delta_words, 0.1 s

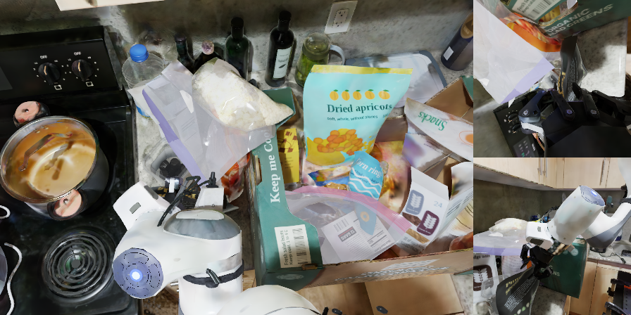R -116 794 290, 3 80 60, -7 60 -80, 45. Camera 1011, 1 90 44, 100 -1 0

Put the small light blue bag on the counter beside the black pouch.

R up 3 near 2 tipaway 0 close 1
